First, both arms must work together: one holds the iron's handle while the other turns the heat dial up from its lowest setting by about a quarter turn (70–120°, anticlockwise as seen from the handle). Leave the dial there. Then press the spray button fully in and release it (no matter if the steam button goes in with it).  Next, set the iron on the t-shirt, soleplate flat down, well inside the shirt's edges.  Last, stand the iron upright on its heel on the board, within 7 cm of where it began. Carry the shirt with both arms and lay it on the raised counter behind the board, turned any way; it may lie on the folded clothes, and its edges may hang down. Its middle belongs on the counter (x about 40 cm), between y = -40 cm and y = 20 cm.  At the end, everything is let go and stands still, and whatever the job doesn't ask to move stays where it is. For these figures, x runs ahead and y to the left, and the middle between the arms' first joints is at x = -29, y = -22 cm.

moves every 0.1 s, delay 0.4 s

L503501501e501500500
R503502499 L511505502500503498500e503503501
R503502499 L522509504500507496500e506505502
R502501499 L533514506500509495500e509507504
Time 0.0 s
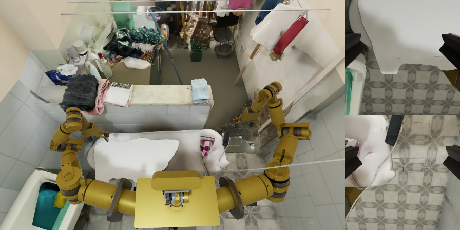C561 R618800386500600500600500503092e657748354 L381801360501600499600499504091e342754338

R502501499 L542518508500512494500e512509504
R502501499 L550521509501515492500e514511505
L558524511502516491500e516513504
L564526511503517490500e519515504
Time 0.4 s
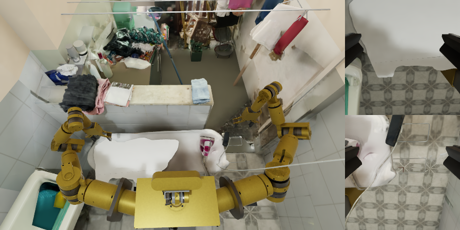C561 R618800386500600500600500503092e657748354 L390804363507600500600493496091e343756338

L569527510505520489500e521517503
L574528509506521489500e523518503
L578529507508522489500e525519502
L580528504510523489500e525520500
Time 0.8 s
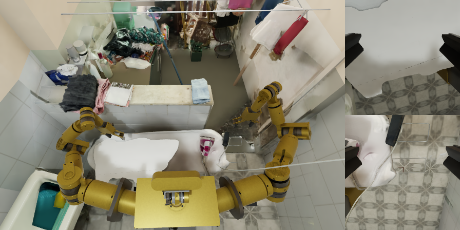C561 R618800386500600500600500503092e657748354 L418814372524597503592478468091e351761341

L581527500512524489500e526521498
L581525495514525488500e526522495
L582522489515525488500e526522493
L581518484516524489500e528521493
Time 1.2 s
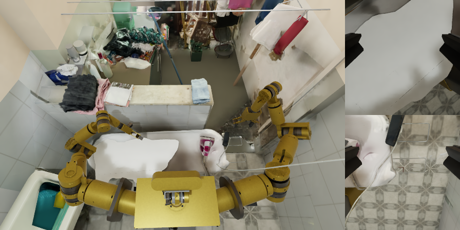C561 R618800386500600500600500503092e657748354 L451824379541591507571473435091e360769341

L579513478517524489500e528521491
L576509472518523488500e526520489
L572505467517522488500e524519488
L566501463517521489500e524517488
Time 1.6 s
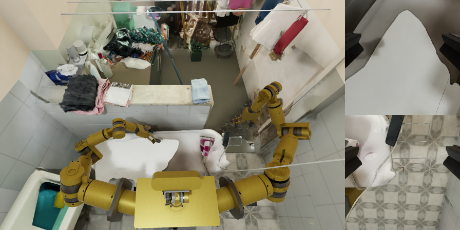C561 R618800386500600500600500503092e657748354 L486831379560579512538485409091e371777339

L561496461517519489500e522515488
L553494459515517489500e520514488
L545492460513515490500e517512488
L538492463512513492500e516510490
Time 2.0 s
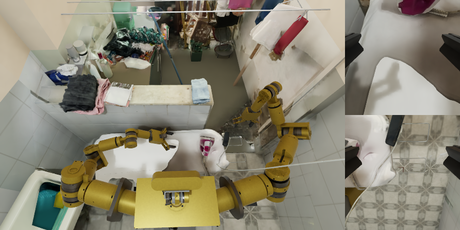C561 R618800386500600500600500503092e657748354 L516831369576564512506511401091e380784335

L530491468510510493500e513508492
L521493475506507495500e509506493
L512497483503505497500e506504496
L506499490e503502498
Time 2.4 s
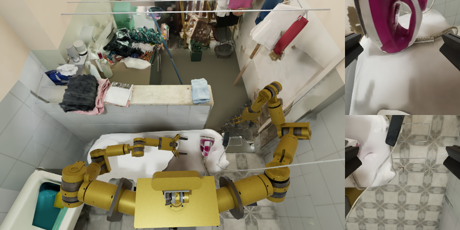C561 R618800386500600500600500503092e657748354 L533827358585552508490531405091e386788332

L502500494
L502500495
L502500495
L501500495
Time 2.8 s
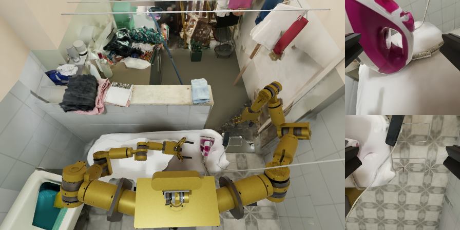C561 R618800386500600500600500503092e657748354 L538826352588548506485538409091e389789330

L501500495
L501500497
L501500498
hold
hold
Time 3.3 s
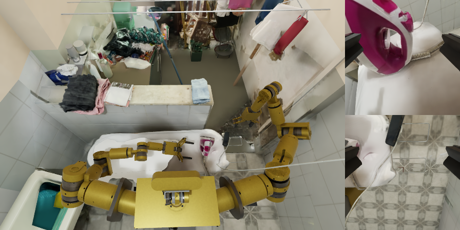C561 R618800386500600500600500503092e657748354 L538826352588548506485538409091e389790330

hold
R498502499499499501500e500502500
R491508494497496503500e499506499
R483515488495493506500e498513497
R476522482493490510500e498520494
R469528475490487514500e497526491
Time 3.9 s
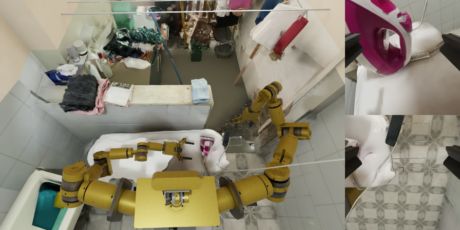C561 R618801386500600499600500505092e657750353 L539826351588548505485538409091e389790330

R463531468489485517500e497531488
R459531463488486520500e497535483
R457529460488487523500e497538478
R456525458489488526500e498540473
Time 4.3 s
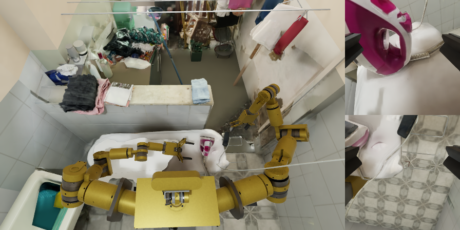C561 R609809379487599489597515519092e656757351 L539826351588548505485538409091e389790330

R457521458491491528500e500541467
R461516461492495530500e501540461
R467512466494498530500e502537456
R474509473496503529500e503534451
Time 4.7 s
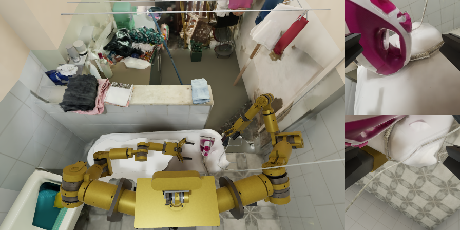C561 R590820363459586468579551534092e656771342 L539826351588548505485538409091e389790330

R482506480498508528500e505530447
R492506487499512525500e506524444
R504508493501515521500e507519443
R514510499503518517500e507513443
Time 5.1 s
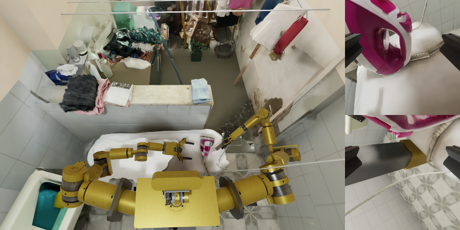C561 R575823350428556460546582534092e657786325 L539826351588548505485538409091e389790330

R523513502504519513500e508508444
R531515503504519509500e508503448
R536516503504519505500e507499452
R538516502504518503500e506496456
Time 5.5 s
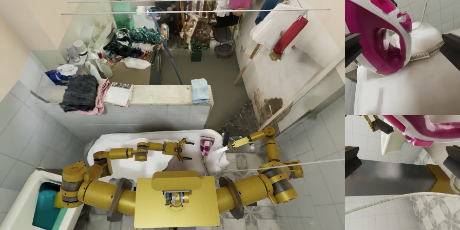C561 R576825350405526483520593531092e661795300 L539826351588548505485538409091e389790330

R537515500503516501500e505494463
R533513498502513499500e504494470
R525510497502509498500e503495479
R515506498501505499500e502497489
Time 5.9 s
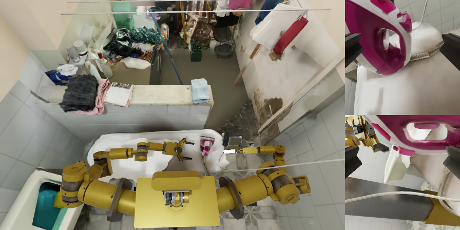C561 R591830353402518512521592534092e664795282 L539826351588548505485538409091e389790330

R506502498e501499497
R501501499
hold
hold
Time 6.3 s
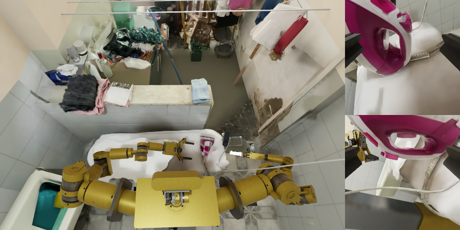C561 R600833353405519523526590534092e665794274 L539826351588548505485538409091e389790330

hold
R496501501508498498478 L501503501500499500492
R492503502515497496478 L502506501500499500492
R490503504517497496464 L503507500499500500485
R490503503517496495480 L503507501500500500490
R490503503517497495470 L503507502500500500486
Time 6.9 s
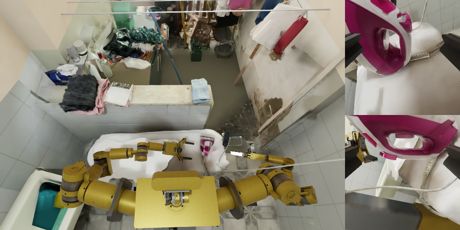C561 R600834353405519524527588539086e664794273 L539826351588548506485538409089e390790330

R490503503517497496482 L503507501500500500492
R490503503517496496475 L502507502500499501487
R490503504517497496486 L503507501500499500491
R490502503517497496484 L504509501500500500486
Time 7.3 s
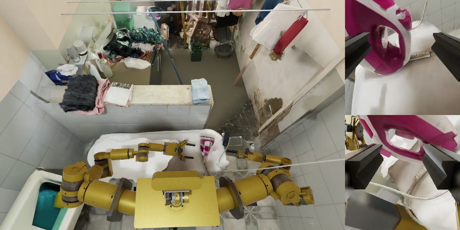C561 R595836354405519524530570565036e661796274 L540830352588548506485538408070e391791329

R490503503517496496492 L505511501500500500491
R492503503515497496493 L507510502500500500492
R493502503513498497500 L508511501
R493501501510498497500 L507509502
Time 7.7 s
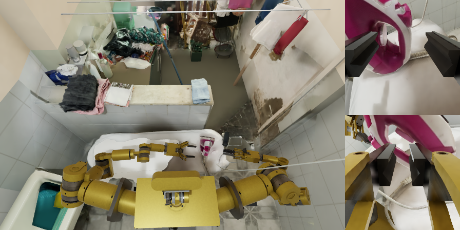C561 R591837355405519523530547583009e658798274 L542833352588548506486538408054e393791328

R493501502510498497500 L508510501
R493502502512497497500 L509510502
R494502503511498497500 L509509501
R494502502511498497500 L510508501
